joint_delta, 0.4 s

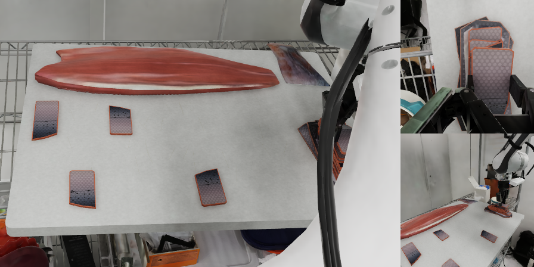R joints -15 44 -10 -95 7 137 -28, 611 -281 104, -4 -2 -100, 2 100 -2, 47. Camera -126 180 744, 74 -18 -64, -13 -98 13

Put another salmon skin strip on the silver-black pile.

R483526514518520527486460
